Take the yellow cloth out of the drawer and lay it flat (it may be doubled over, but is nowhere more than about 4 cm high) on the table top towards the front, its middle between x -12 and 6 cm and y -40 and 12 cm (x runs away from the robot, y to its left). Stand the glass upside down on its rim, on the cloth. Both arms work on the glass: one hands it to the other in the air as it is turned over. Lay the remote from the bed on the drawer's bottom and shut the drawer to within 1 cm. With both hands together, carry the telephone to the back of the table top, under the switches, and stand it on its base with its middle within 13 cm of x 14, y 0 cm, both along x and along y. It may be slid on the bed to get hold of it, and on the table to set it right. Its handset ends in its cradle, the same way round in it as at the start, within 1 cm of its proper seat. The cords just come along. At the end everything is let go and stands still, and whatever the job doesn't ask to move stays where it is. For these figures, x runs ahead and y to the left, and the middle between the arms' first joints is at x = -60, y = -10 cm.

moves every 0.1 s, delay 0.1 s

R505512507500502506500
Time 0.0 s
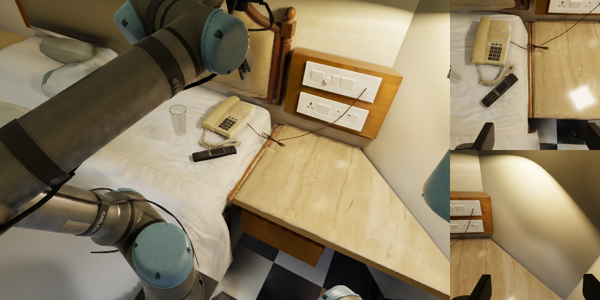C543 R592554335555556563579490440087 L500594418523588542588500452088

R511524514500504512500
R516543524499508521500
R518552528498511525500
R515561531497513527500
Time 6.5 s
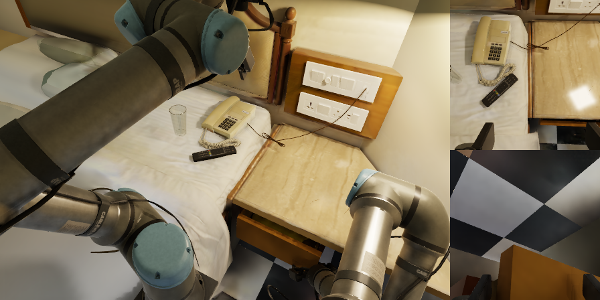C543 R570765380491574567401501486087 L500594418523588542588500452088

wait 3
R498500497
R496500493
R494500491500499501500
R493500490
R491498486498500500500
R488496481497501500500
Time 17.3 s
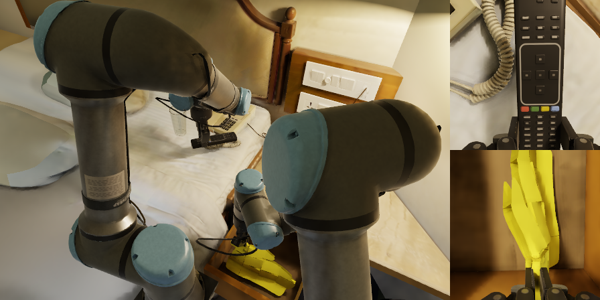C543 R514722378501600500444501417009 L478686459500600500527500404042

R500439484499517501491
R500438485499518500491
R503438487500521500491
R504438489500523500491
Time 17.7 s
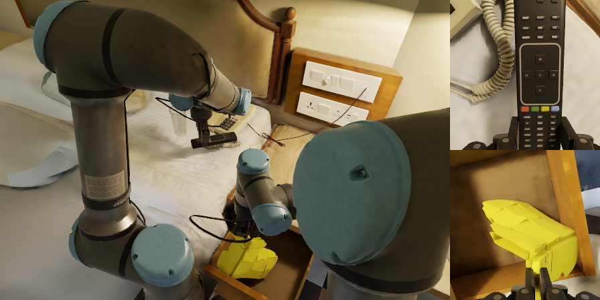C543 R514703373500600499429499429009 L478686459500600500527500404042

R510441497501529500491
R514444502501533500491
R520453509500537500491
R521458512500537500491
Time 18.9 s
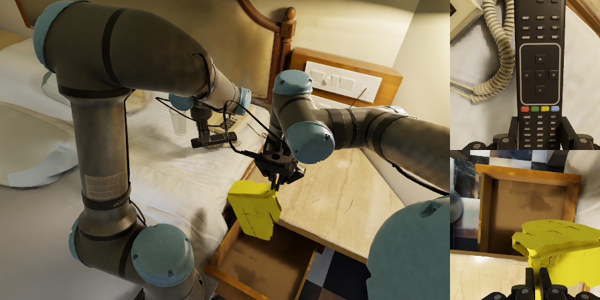C543 R532658382499600499410500543009 L478686459500600500526500404042

R503495501500505500491
R502497501
hold
hold
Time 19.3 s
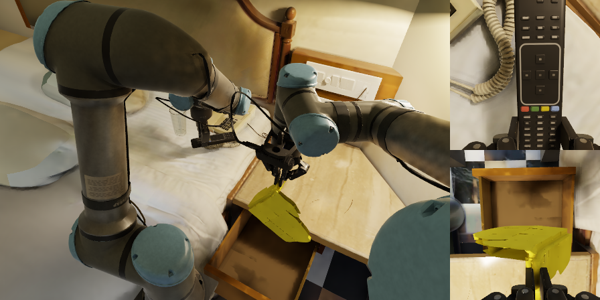C543 R534656383499600499414500551009 L478686459500600500526500404042

hold
hold
hold
hold
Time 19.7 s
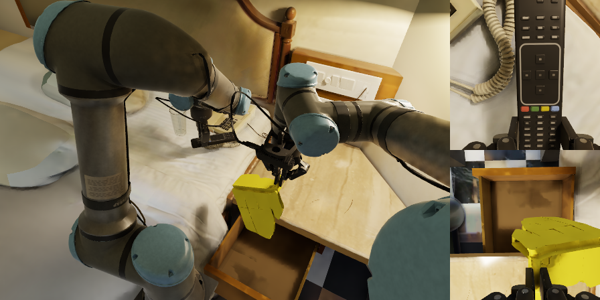C543 R534656383499600499414500550009 L478686459500600500526500404042

hold
hold
hold
hold
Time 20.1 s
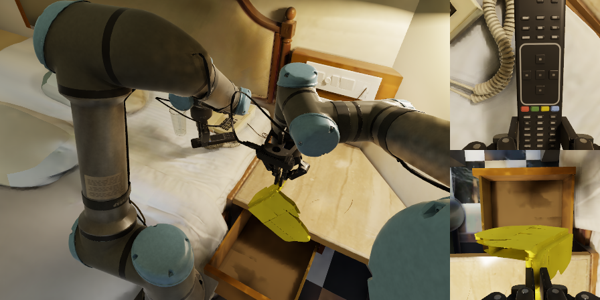C543 R534656383499600499414500550009 L478686459500600500526500404042

hold
hold
hold
hold
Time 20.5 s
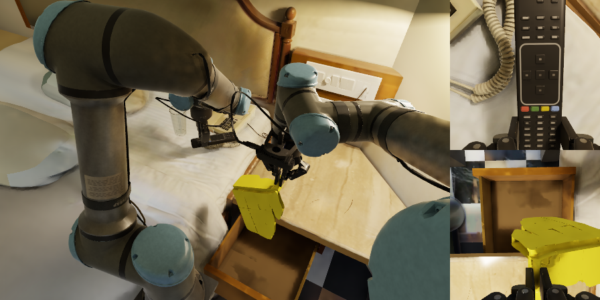C543 R534656383499600499414500550009 L478686459500600500526500404042

hold
hold
hold
hold
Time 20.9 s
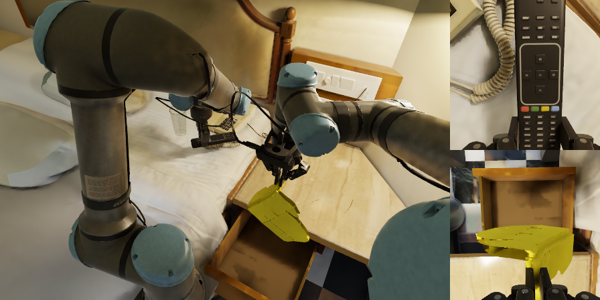C543 R534656383499600499414500550009 L478686459500600500526500404042

hold
hold
hold
hold
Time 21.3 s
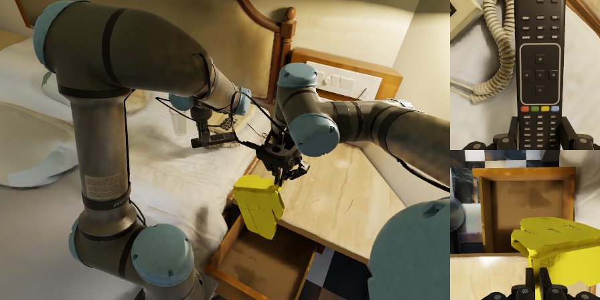C543 R534656383499600499414500550009 L478686459500600500526500404042

hold
hold
hold
hold
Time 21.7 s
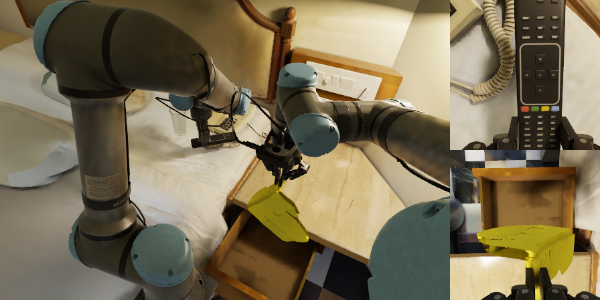C543 R534656383499600499414500550009 L478686459500600500526500404042

hold
hold
hold
hold
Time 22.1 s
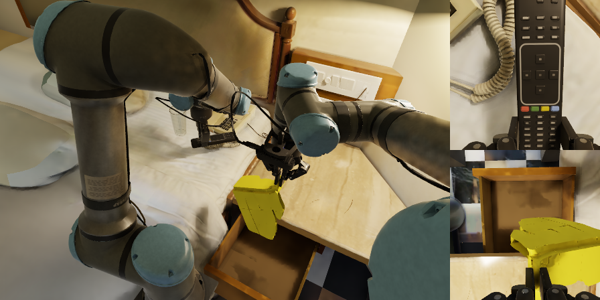C543 R534656383499600499414500550009 L478686459500600500526500404042

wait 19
R510502511
R520505521
R533508535
R537510539
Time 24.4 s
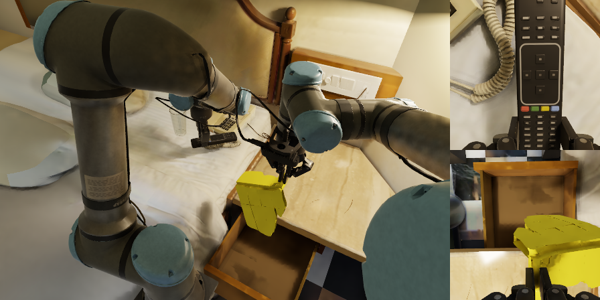C543 R540657388499600499414500551009 L478686459500600500526500404041

R541512543 L507501486500505500490
R541514542 L514503473499509500490
R542516540 L524505451500517500490
R542517539 L528506442500520500490
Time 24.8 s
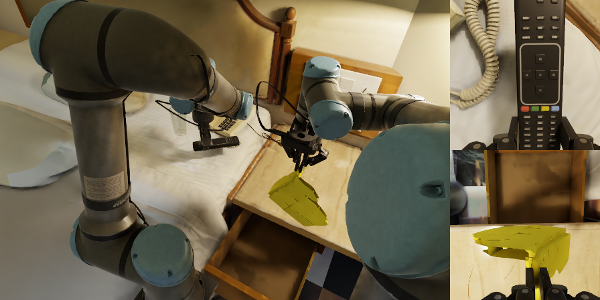C543 R553661401500600499414500551009 L481687453500600500520500402041

R543519537 L532506433500523500490
R543521537 L532505435500522500490
R544524533 L532506434500522500490
R544526531 L532506434500522500490
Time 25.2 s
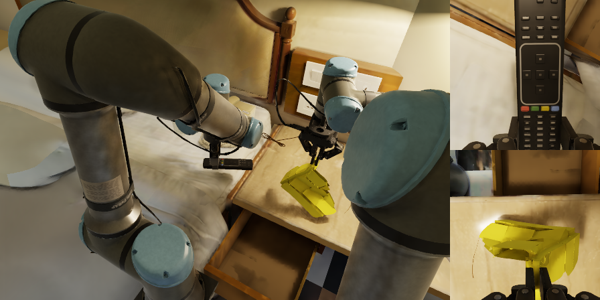C543 R569668414500600499414500551009 L491689430500600500493500400041

R546528526 L534512436500521500490
R547529523 L535517439500520500490
R549530516 L537528445500516500490
R550530511 L539534449500513500490
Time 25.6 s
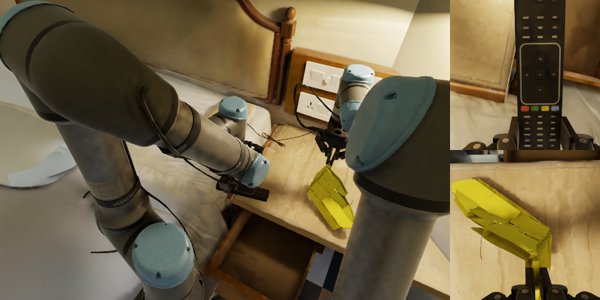C543 R585678423499600499414500551009 L504693408500600500468500405041

R552529504 L540542454500510500490
R552528500 L540545456500509500490
R551529494 L536551461499508500490
R549531491 L534554463499508500490
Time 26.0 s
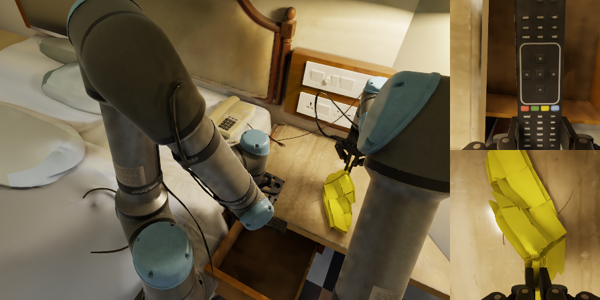C543 R604688425500600499414500551009 L518708391500600500456501410041

R544534489 L523562473499506501490
R541536489 L516567481500504501490
R534538489 L505573492
R530537490 L502574497
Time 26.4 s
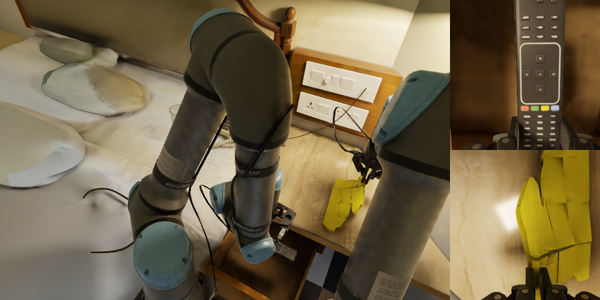C543 R620699421500600499414500551009 L527730382500600500450500414041

R523535491 L498569500
R521532491 L498564499
R518529492 L498546499
R516526493 L498533499
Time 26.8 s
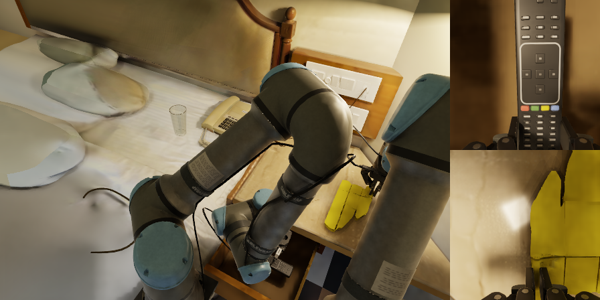C543 R629711418500600499414500551009 L527754382500600500449500414041

R512520495 L499519500
R509515496 L499518500
R504509498 L499510500
R501505498 L499505499
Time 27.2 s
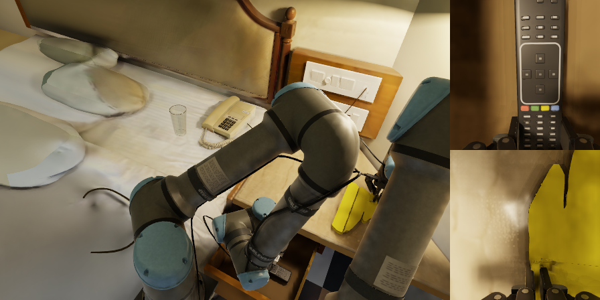C543 R633717416500600499414500551009 L527761382500600500449500414041

R499502499
hold
hold
hold
